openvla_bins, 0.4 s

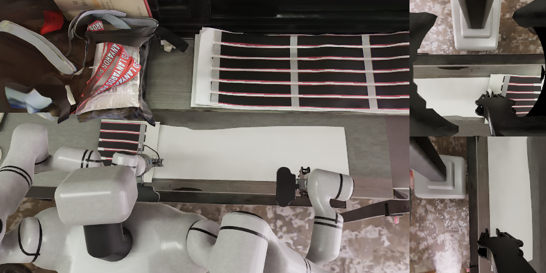R 295 139 1099, 6 11 99, 3 -99 11, 28. L -167 80 1162, 7 2 100, -100 -3 7, 10. Camera 1147, -6 -28 -96

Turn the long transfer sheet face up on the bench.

128 128 128 128 128 128 115 113 113 74 125 177 112 0
